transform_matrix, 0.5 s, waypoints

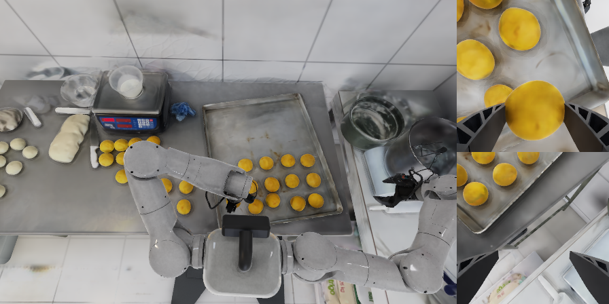R 284 -607 155, 27 34 -90, 79 -61 0, 89. L 219 23 100, 0 -1 -100, -96 27 0, 66. Camera -14 49 1135, 41 1 -91, 5 -100 1
right matrix: 0.548 0.792 0.269 0.284 0.713 -0.611 0.344 -0.607 0.437 0.004 -0.900 0.155; gripper: 0.089
left matrix: -0.275 -0.961 -0.002 0.219 -0.961 0.275 -0.008 0.023 0.008 -0.001 -1.000 0.100; gripper: 0.066

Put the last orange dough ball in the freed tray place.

right matrix: 0.550 0.791 0.269 0.284 0.713 -0.612 0.343 -0.607 0.436 0.004 -0.900 0.155; gripper: 0.090
left matrix: -0.308 -0.951 -0.004 0.203 -0.951 0.308 0.001 0.004 0.000 0.004 -1.000 0.033; gripper: 0.064
